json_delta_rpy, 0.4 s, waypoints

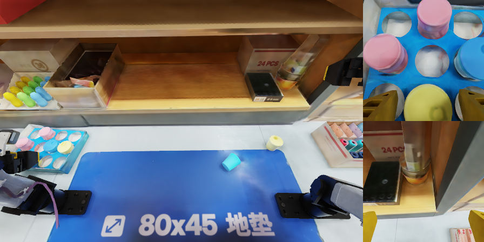R 275 -447 302, 82 -1 -57, -2 -100 0, 93. L 138 551 58, 64 1 -77, 1 -100 -1, 61. Camera -82 -3 555, 60 2 -80, 1 -100 -1

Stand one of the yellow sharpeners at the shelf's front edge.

{"right": {"position": {"x": 0.0, "y": 0.0, "z": 0.1}}, "left": {"position": {"x": 0.0, "y": 0.0, "z": 0.4}, "rotation": {"roll": 0.2, "pitch": 0.0, "yaw": 0.0}, "grip": 0.60}}
